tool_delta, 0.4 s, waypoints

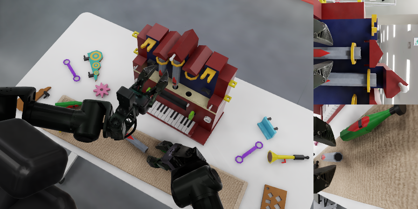R -13 1156 457, -53 73 43, -64 0 -77, 40. L 15 968 677, 54 -4 84, 84 0 -54, 33. Camera 1204, 0 87 49, 100 0 0

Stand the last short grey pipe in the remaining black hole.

R467502520501526500501 L488451440487485505501
